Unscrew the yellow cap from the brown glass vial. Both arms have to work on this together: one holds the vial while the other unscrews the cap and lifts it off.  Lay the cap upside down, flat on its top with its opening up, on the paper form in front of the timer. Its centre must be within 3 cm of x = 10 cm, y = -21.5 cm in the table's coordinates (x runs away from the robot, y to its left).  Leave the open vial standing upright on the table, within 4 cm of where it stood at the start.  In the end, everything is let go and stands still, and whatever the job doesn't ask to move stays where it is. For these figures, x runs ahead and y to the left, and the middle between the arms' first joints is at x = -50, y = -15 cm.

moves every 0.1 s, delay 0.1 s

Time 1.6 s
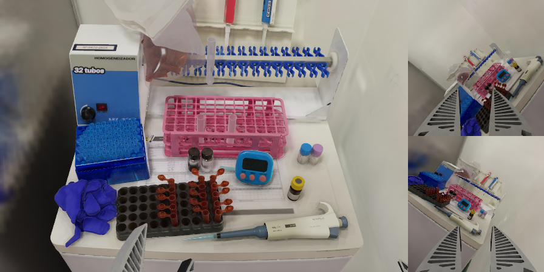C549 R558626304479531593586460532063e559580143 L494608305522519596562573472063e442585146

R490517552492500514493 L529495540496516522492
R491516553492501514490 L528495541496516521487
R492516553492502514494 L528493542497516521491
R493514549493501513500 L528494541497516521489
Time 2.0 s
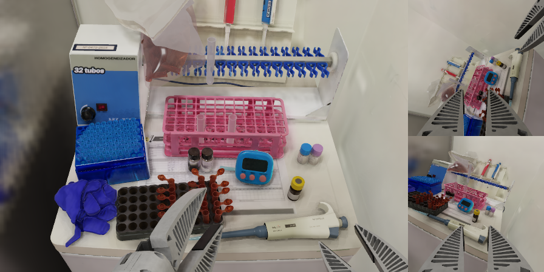C549 R553635323473539588592482536049e558593163 L507610319536536586528583453046e437595172

R493512545494501512500e504519553 L526494542497516521494
R495509536495501509500e506513542 L521493538498514518500
R497507527496501506500 L519491533499512516500
R499503516498500504500 L514493522499508511500
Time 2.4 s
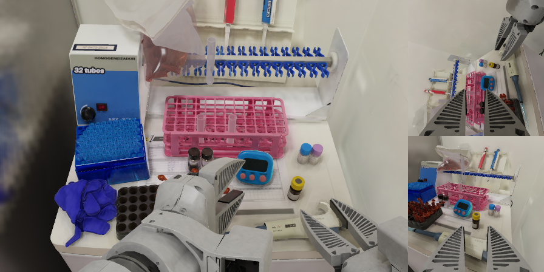C549 R550640336469542585593497536049e558599179 L516610332541552575497583444040e434597201

R500501509 L509493517500505508500
R500500504 L504497509501503504500e495492520
L501497504e493495509
L498500501
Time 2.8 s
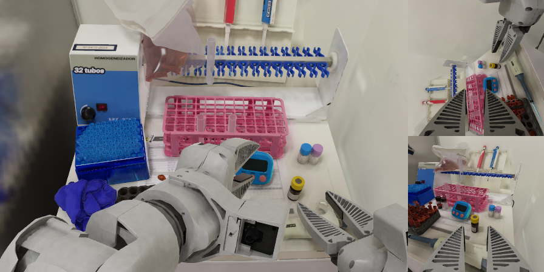C549 R550640339468542585593498536049e558600183 L518609336541555573488582445040e433595213

hold
hold
hold
R499503503
R498506506
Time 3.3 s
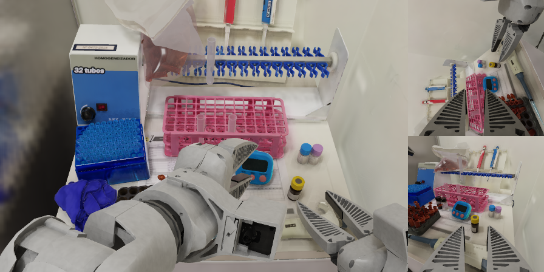C549 R549640339468542585593499536049e558600184 L518609336541555573488582444040e432594213

R495509513500500501495
R492511519500500500495
R490511522500500500492
R489510522501499500495e505502519
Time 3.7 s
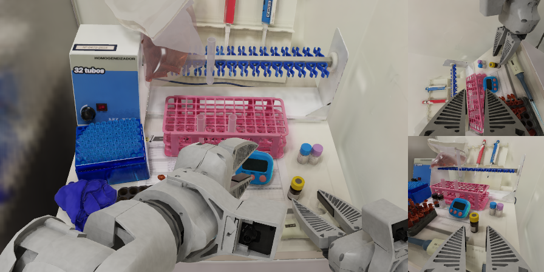C549 R547646344468543584593500536041e558600189 L518609336541555573488582445040e432594213

R492507519501499500495e506502515
R494505515
R495502511
R495501508
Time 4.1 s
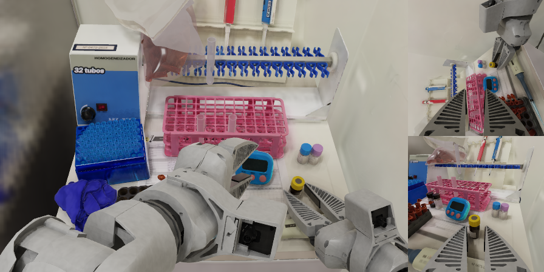C549 R545649350467543584593500536037e558601194 L518609336541555573488582445040e432594213

R496499504
R497498502
R497498501
R497498501
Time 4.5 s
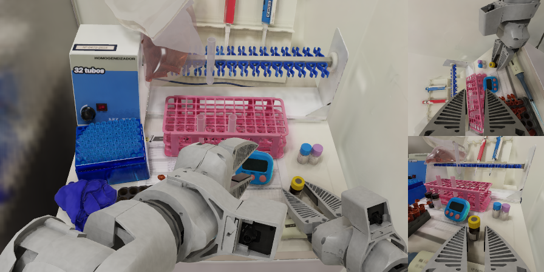C549 R545649351467543584593500536037e558601196 L518609336541555573488582445040e432594213

R497498501
R497498501
R498499501
hold
hold
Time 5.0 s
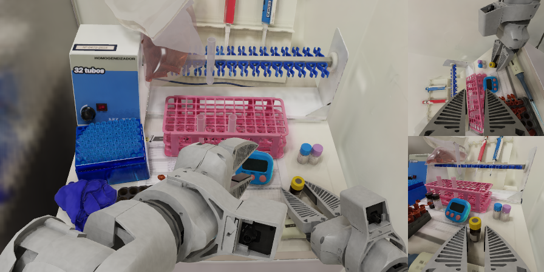C549 R544649351467543584593500537037e558601196 L518609336541555573488582445040e432594213

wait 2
R500499500500500500495
R500500500500500500495
R500500500500500500494
R500500500500500500494
R500500500500500500494
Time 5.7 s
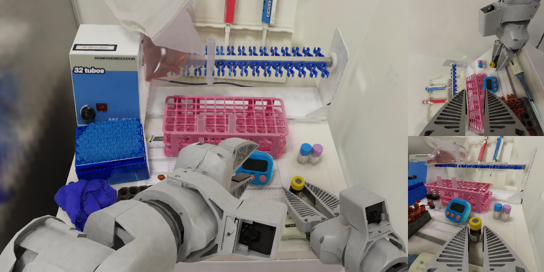C549 R544649351467543584593500537027e558601196 L518609336541555573488582445040e432594213

R500500500500500500494
R500500500500500500494
R500500500500500500494
R500500500500500500495
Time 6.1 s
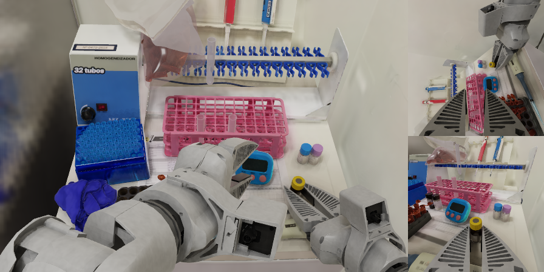C549 R544649351467543584593500537022e558601196 L518609336541555573488582445040e432594213

R500500500500500500495
R500496500500500500507
R500493500
R498487500501500499500
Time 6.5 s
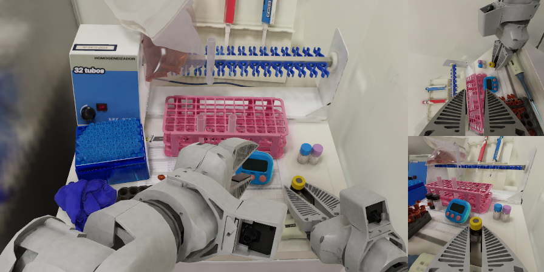C549 R544648351467542584593500536022e558601195 L518609336541555573488582445040e432594213

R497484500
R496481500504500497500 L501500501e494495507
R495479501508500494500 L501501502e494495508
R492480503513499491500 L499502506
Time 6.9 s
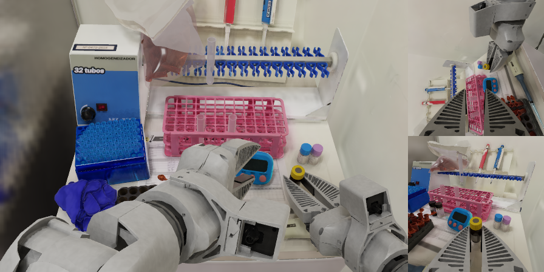C549 R542639352468538587593493537022e558601194 L518609336541555573488582445040e431594214

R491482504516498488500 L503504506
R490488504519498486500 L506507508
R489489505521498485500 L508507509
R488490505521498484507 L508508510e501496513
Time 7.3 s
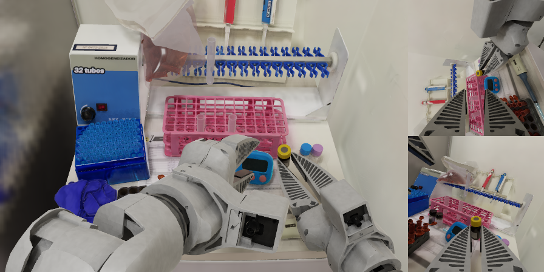C549 R537631355472517594589468533019e560601191 L519611339541555573489582445040e432593217

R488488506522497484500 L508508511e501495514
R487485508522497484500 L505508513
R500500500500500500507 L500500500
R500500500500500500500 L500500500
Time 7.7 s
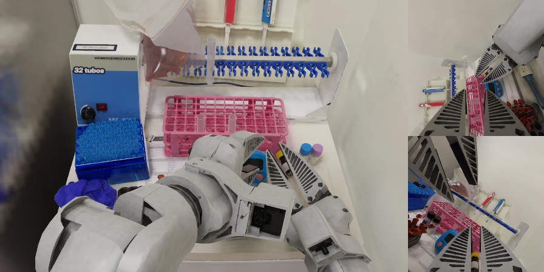C549 R533628357470502595582450527016e564602195 L522612343541554573488583445040e432592220

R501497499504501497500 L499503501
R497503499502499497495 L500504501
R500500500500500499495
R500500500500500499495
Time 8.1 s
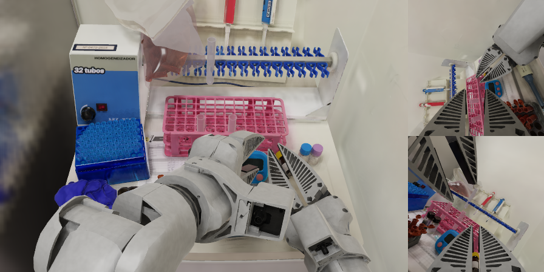C549 R534627357471499596582448524009e563602195 L521613343541555573488582445040e432592220

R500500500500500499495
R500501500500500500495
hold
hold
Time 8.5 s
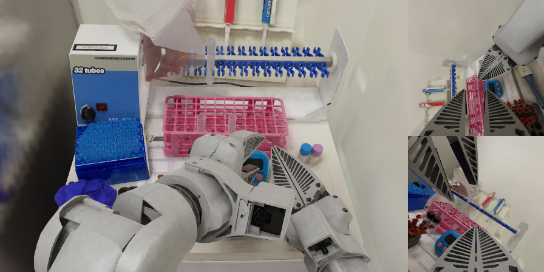C549 R534627357471500596581447524000e563602194 L522613343541555573488582445040e432592220

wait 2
R501501500498500501509 L498500500499499497495
R502501500496501502509 L497500499498498495495
R505503499492504504514 L494501498495496490494
R507507498488505506508 L494500496493496485494
